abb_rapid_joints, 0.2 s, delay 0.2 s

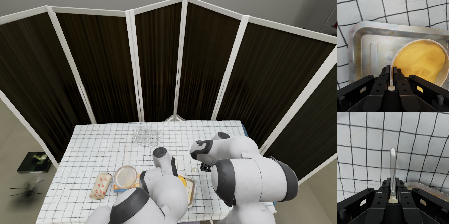R joints 5 3 -9 -151 21 150 15, 416 -260 92, -3 17 -99, -99 -13 0, 8. L joints 68 -33 -113 -143 -72 140 -20, 345 -45 58, -3 -16 -99, -20 -97 16, 5. Camera -102 -3 1133, 69 -3 -72, -1 -100 3
T_ROB_R: MoveAbsJ [5.3,3.3,-8.9,-150.8,20.8,150.4,15.4], vmax, fine, tool0;
T_ROB_R: g_MoveTo 8.3;
T_ROB_L: MoveAbsJ [68.1,-33.3,-112.9,-143.3,-71.6,140.2,-19.6], vmax, fine, tool0;
T_ROB_L: g_MoveTo 4.9;

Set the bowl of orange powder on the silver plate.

T_ROB_R: MoveAbsJ [5.3,3.1,-8.9,-151.0,20.7,150.4,15.2], vmax, fine, tool0;
T_ROB_R: g_MoveTo 0.3;
T_ROB_L: MoveAbsJ [63.3,-31.0,-107.2,-144.6,-67.4,139.0,-22.5], vmax, fine, tool0;
T_ROB_L: g_MoveTo 0.1;
